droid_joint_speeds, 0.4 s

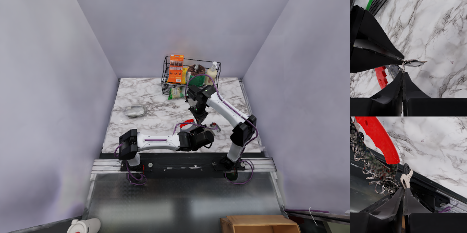R joints 40 103 104 -88 -6 8, 220 -95 191, -5 11 -99, 52 -84 -12, 3. L joints -82 95 74 -18 -46 3, 183 -91 197, 78 -43 -45, -62 -60 -51, 1. Camera -162 59 956, 49 -1 -87, -1 -100 1

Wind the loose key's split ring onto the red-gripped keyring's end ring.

[0.00, 0.00, -0.01, 0.01, 0.00, 0.00, 1.00, 0.00, 0.00, 0.00, 0.00, 0.00, 0.00, 1.00]
